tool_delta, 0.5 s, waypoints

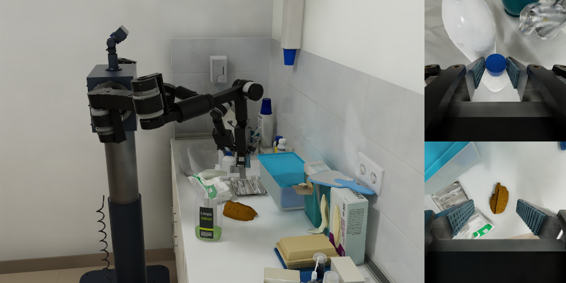R 129 660 1460, 9 99 10, -27 12 -96, 74. L 92 812 2041, 22 78 58, 94 -1 -34, 38. Camera 857, 0 34 94, 100 0 0

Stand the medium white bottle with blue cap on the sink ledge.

R500500500500500500501 L511510476500500500491
